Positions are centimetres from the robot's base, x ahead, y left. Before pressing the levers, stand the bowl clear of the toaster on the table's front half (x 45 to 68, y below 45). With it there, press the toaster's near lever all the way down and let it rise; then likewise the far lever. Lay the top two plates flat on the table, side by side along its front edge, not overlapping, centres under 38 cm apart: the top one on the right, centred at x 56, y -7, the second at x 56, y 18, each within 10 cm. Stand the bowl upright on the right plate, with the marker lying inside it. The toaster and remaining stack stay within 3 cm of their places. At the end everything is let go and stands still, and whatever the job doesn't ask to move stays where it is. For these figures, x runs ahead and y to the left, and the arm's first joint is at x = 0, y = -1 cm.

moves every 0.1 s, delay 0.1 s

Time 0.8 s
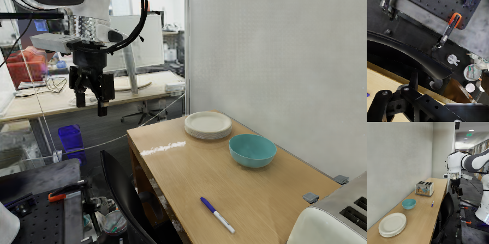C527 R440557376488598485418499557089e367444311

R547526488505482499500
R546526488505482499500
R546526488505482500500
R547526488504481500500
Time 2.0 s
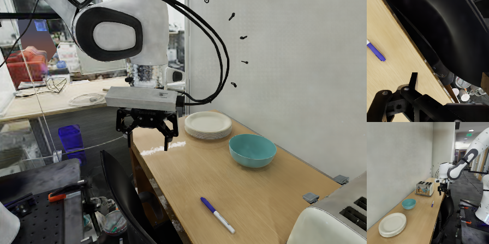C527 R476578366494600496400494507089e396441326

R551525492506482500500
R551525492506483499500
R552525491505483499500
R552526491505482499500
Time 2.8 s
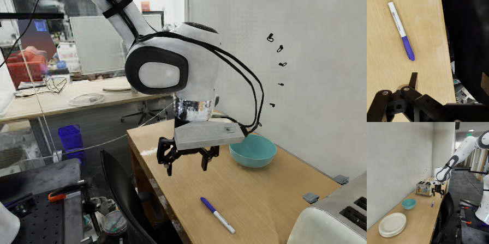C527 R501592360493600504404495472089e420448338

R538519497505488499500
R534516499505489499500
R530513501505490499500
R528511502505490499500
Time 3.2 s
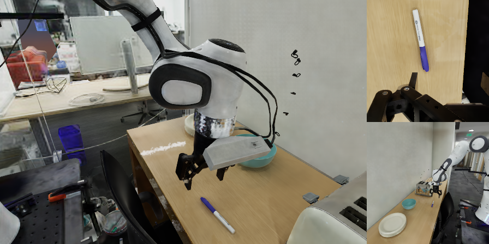C527 R511598357493600506409496460089e430454341

R526510501505491499500
R522508501504492500500
R518506501504494500500
R515504502504495501500
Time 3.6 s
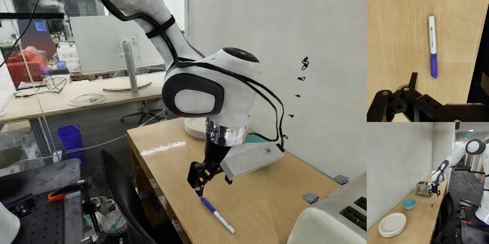C527 R517602356494599508412498452089e435457341

R513503503504495501500
R512503503504495501500
R512502503504496501500
R510502502504496501500
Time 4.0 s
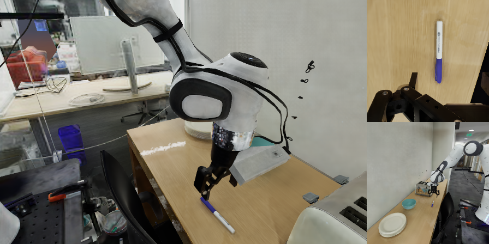C527 R520604356494599509414499449089e438459341

R508500503503497501500
R505499503503498501500
R503498504503499502500
R502497504503499502500
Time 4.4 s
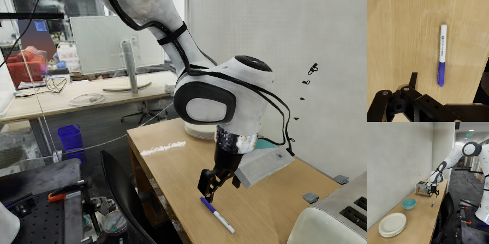C527 R522605355494599509415500447089e439461341

R502497504503499501500
R502497504503499501500
R502497503
R501498501
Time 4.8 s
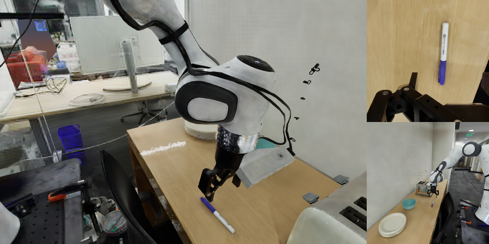C527 R522604356493599511416500446089e440461341

hold
hold
hold
hold
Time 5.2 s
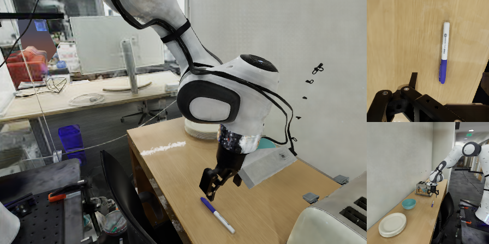C527 R523604356492599512416500446089e440461340

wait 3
R498513500500500500460
R495526501500500500460
R495536501500500500460
R497539501499501499460
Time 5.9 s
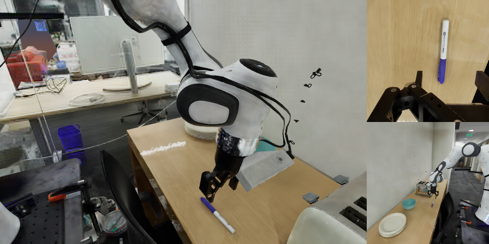C527 R521607357491599512416499446071e441462340

R500536500499501498470
R503525500499500497480
R505519500500500497490
R506514500500500496500
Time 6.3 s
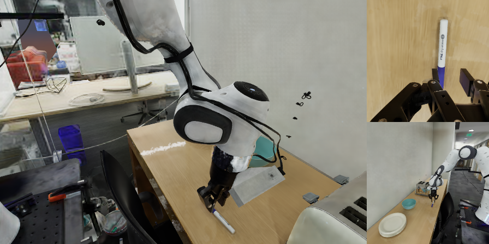C527 R518617357489599512416497446037e446467342

R507513500500500496500
R506512500500500497500
R506509500499500497500
R506509500499500497500
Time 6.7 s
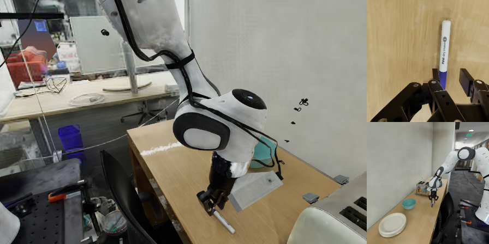C527 R518620357490599512416498446036e447469342

R506509500499500497500
R505510501500500497500
R505510501500501497500
R506508500500501496500
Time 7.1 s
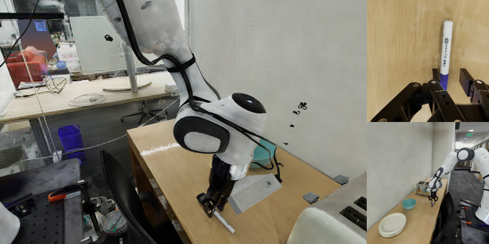C527 R518623358489599512416498446036e449470342

R506505499499500496500
R506503499499500497500
R506501499499500497500
R506501499499500497500
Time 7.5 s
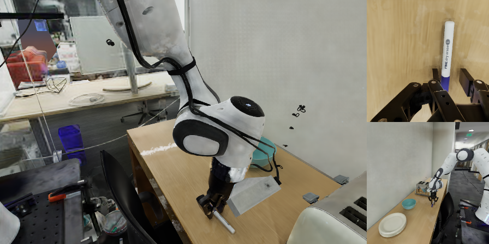C527 R518624358490599512416498447036e449471342

R505501499
R504501499
R502501499
hold
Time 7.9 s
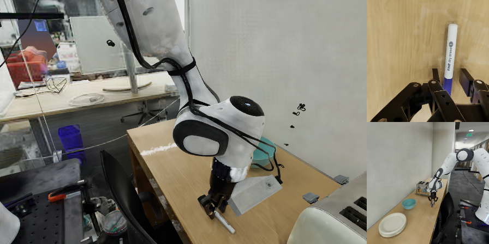C527 R520624358492599512415500447036e449471342

hold
hold
hold
hold
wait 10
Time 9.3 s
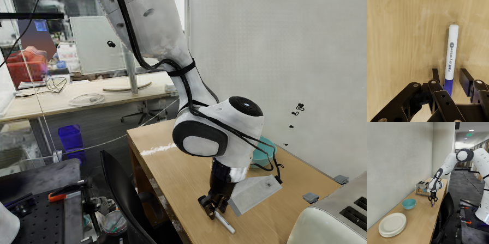C527 R520625358492599512416500446036e450472343

hold
R500499499500500500464
R500499500500500500464
R500499500500500500467
R500499500500500500477
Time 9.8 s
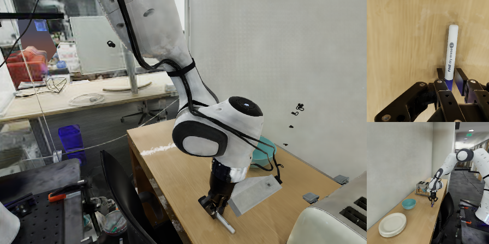C527 R520625358492599511416500446019e450472343

R500499500500500500487
R500499500500500500488
R500499500500500500488
R500499500500501500488
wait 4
R501486501
R502473503
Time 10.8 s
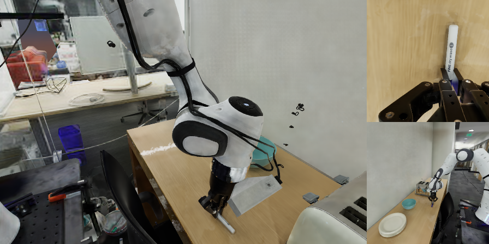C527 R520624358493599511415500447013e449471343

R508468515501503498490
R512468525501505498490
R512473531502506499490
R514479535502506499490
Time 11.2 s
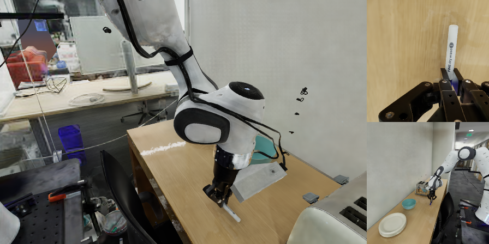C527 R524617362497599512414504450013e446468343

R519483537502507499490
R522485537502507498490
R525486539502507498490
R527487540502508498490
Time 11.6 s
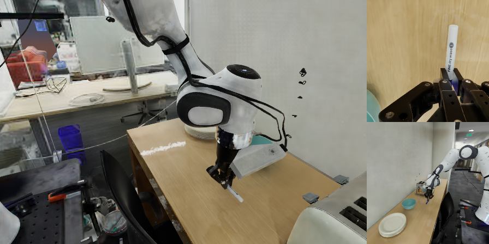C527 R529610373502599514411508456013e444467346

R528489539502508498490
R529492539502508498490
R530495539501508497490
R531497538501508497490
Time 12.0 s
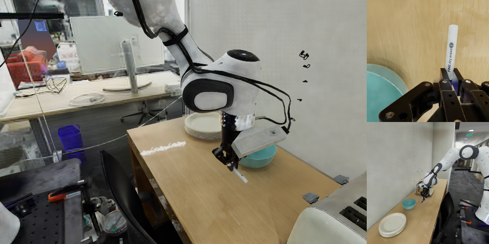C527 R536604385508598516408513464013e443467349

R532499539501508497490
R534500540501508497490
R534501539500507496490
R535502540500507496490
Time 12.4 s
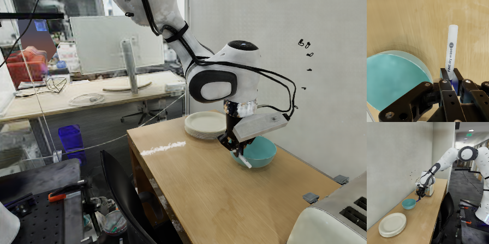C527 R542600396513597518406518473013e443470354

R536503541500508496490
R535503539501508496490
R528506528500505497490
R525507524500504498490
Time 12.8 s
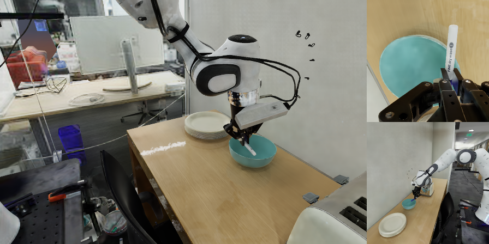C527 R550597408519596518405523481013e444474359

R524508521499504498490
R523507520499504498490
R520507519499503498490
R517508518499503499490
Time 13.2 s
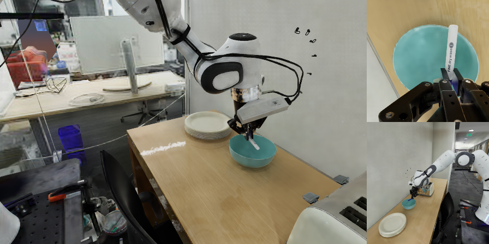C527 R555596413523596518405526485013e445478362

R514508514
R513509512
R512509510499501500490
R511509510
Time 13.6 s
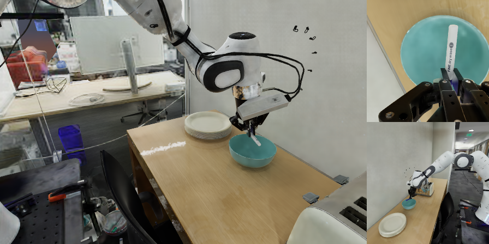C527 R558595417525595518405528488013e446480364

R510509510498501501490
R509509509
R507509506
R505510504
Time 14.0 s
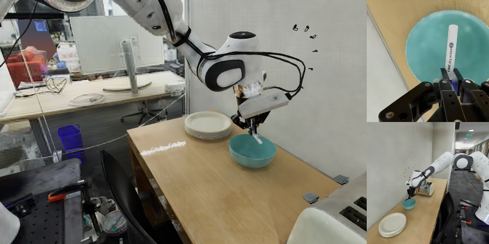C527 R559594420527595518405529490013e446482365

R504510502
R503511501
R503510501
R503509502
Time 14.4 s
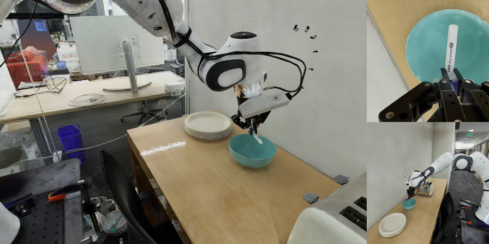C527 R560595420526595517405528489013e447483366

R503506503
R502503502
R501500501
R500498500
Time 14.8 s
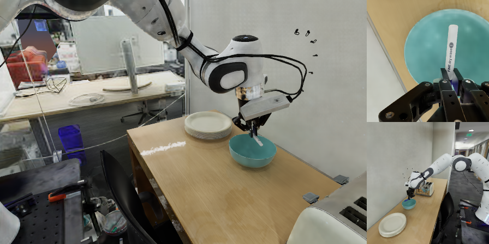C527 R561597420525595516404527489013e448485367

R500497499
R499498499
R498499499
R498499499
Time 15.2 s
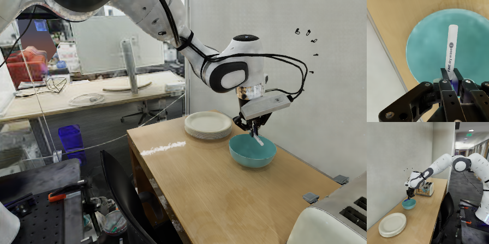C527 R561597420525595516404527489013e448486367

R498499499
R498499499
R498499499
R498499499
R498499499
R498499499
R498499499
R498499499
R498499499
R498499499
R498499499
R500512500
R502525502
R502524502
R505531504
R507532505
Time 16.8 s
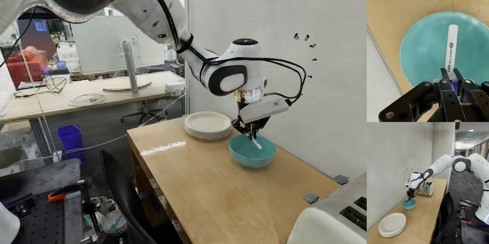C527 R559601419523596515404525488013e448487367

R510529507502501497490
R513527508503501496490
R514524508503500496490
R515522509503500496490
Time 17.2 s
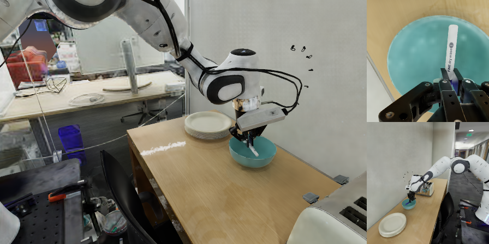C527 R558608419522596514404524488013e449490368

R515519509503500496490
R516514509503500496490
R515514509503500496490
R515514509503500496490
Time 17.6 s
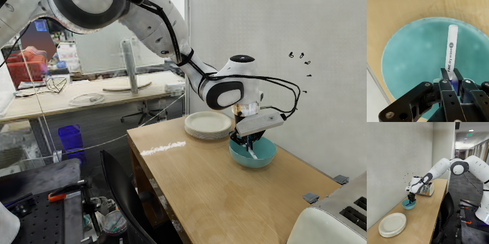C527 R558612419522596514404524489013e450492368

R515515508503500497490
R514516508503500497490
R515514508503500496490
R514512508503500496490
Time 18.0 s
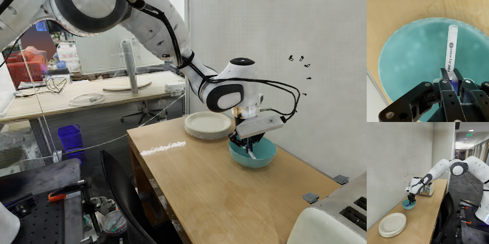C527 R558614419522596515404524489013e451494368

R514509509503500496490
R514508508503500496490
R514507508503500497490
R514507508502500497490
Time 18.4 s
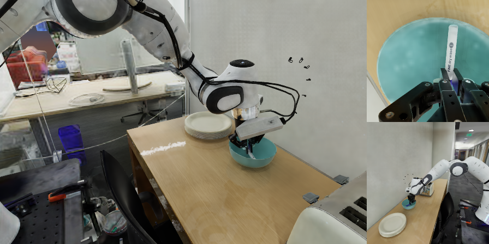C527 R558615419523596515404525489013e451495368

R512507507502500497490
R509506505
R505504503
R502501502
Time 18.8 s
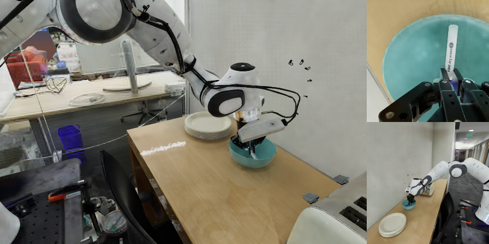C527 R561617420525595516404527490013e453498368

R500498501
R498496500
R497497500
R497498499
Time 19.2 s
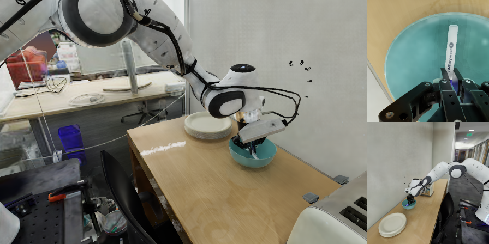C527 R562617421526595517405528490013e453499368

R496498499
R497498499
R497498499
R497498499
R497498499
R497498499
R496498499
R496499498
R496500498
R497500498
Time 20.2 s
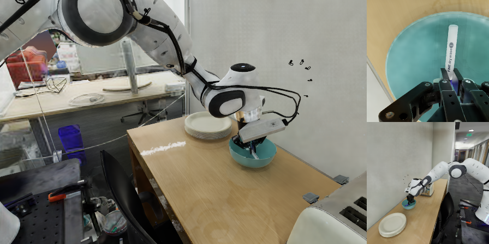C527 R562616421526595517405528490013e453499368

R497500499
hold
hold
hold
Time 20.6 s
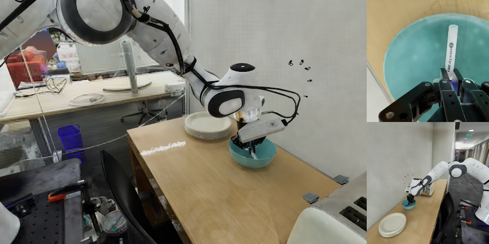C527 R562616421526595517404528490013e453498368

hold
hold
R501500500500499500532
R501500500500500500532
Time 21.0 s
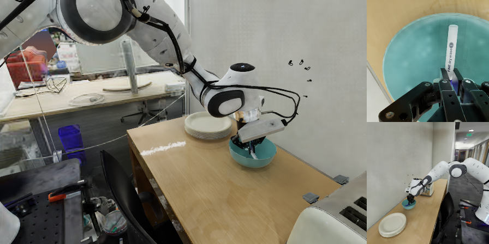C527 R561616421526595517404528490013e453498368

R501500500500500500531
R501500500500500500522
R501500500500500500512
hold
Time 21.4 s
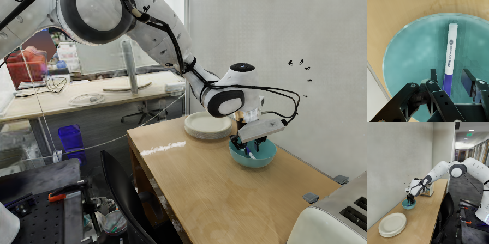C527 R561616421526595517404528489043e453498368

hold
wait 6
R497486497
R493471495
R486455493499501501500
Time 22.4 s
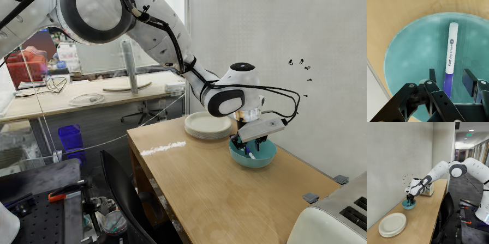C527 R562615421526595517405528489044e452496368

R477445490498502502500
R464443493494506503500
R453446495491511505500
R446459498488515505500
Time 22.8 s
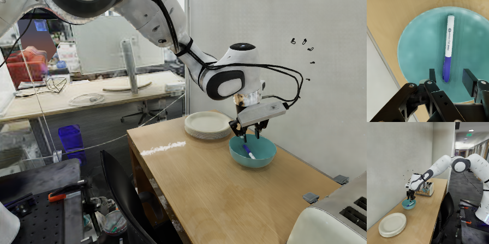C527 R558600421525596516404526491044e447486368

R444470500488517505500
R453482498489515503500
R469507494491511502500
R483527490493508500500
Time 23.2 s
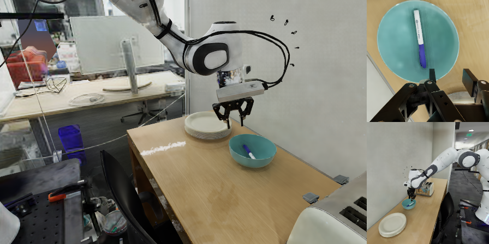C527 R543590425520598505402520501044e437476372

R493537488495506499500
R502544489496505498500
R509543494497504496500
R512539499498503495500
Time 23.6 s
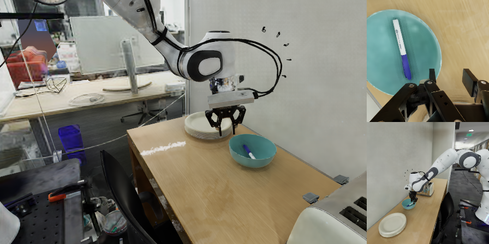C527 R537599422516599500401516504044e436477374

R514535502499502495500
R516529505500502496500
R517524507501502496500
R518520507501502496500
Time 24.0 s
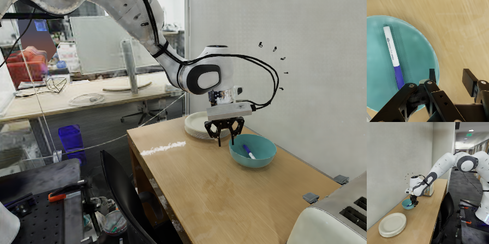C527 R537608420516599498401516504044e438482376

R517515507501502496500
R516513507501502495500
R515513508501502495500
R514515508501502496500
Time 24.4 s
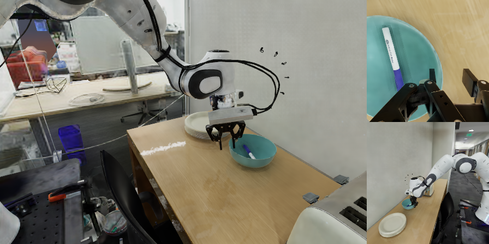C527 R538611420516599498401516504044e439485376

R514516508501502496500
R514516507502502496500
R514514507502502496500
R514511507502502496500
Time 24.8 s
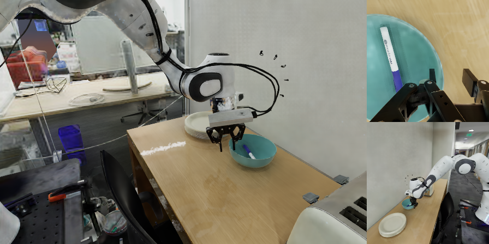C527 R539614420516599498401516504044e440486377

R513508507501502496500
R513507507501502496500
R512506507501502496500
R511507507501502496500
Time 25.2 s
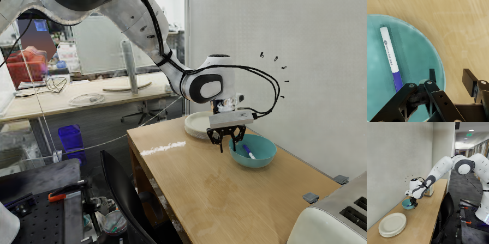C527 R539614420517599498402517504044e441487377

R510507505501502497500
R507506503
R505503501
R503500500
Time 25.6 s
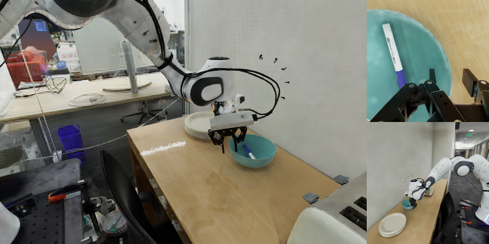C527 R541616422519598499402519506044e442489377

R501498500
R499497500
R498498500
R497499499
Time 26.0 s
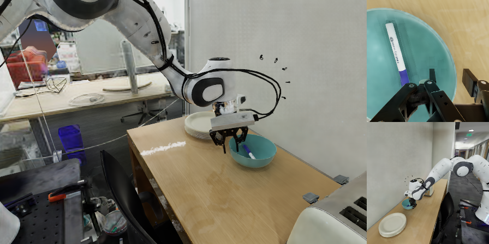C527 R542617422520598499402520507044e442490377

R497499499
R497499499
R498499498
R498499498
R498499498
R498499498
R498499498
R498499498
R498499498
R498499498
R498498499
R498498499
R498498499
R498498500
R498499500
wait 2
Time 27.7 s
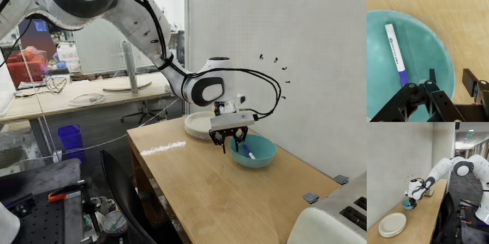C527 R542616422520598499402520507044e442490377

hold
hold
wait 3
R501500500500499500460
R501500500500499500460
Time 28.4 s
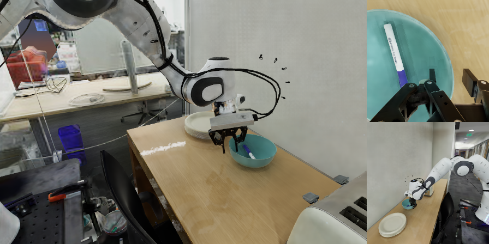C527 R542616422519598499402519507043e442489377

R501500500500500500460
R500500500500500500469
R500500500500500500479
R500500500500500500489
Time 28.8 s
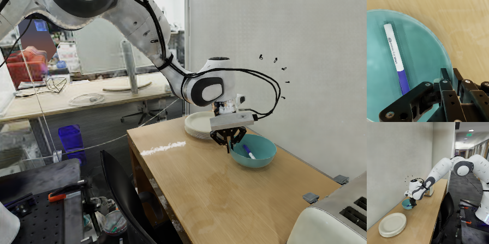C527 R542616422519598499402520506009e442489377

R500500500500500500495
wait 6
R497488500
R494474501
R480471505
R467470509
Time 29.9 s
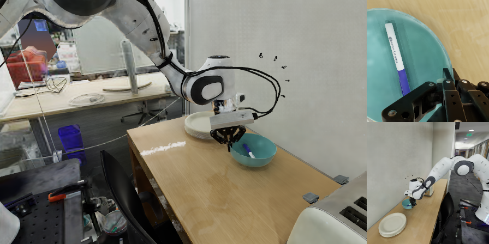C527 R541614423519598499402519506005e441488377

R456474510
R451480509
R451485508
R454487507499502497496
